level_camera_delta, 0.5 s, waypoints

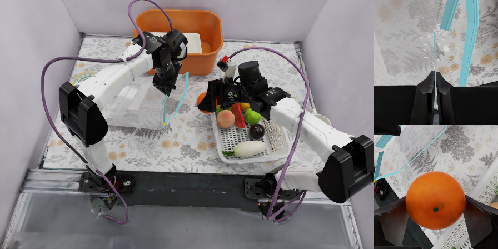R 86 671 433, -74 54 40, 66 48 58, 73. L -53 668 477, 13 95 29, 94 -3 -33, 2. Camera 853, 2 89 46, 100 -2 0

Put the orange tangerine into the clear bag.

R473472510504492514460 L502499501500501499499
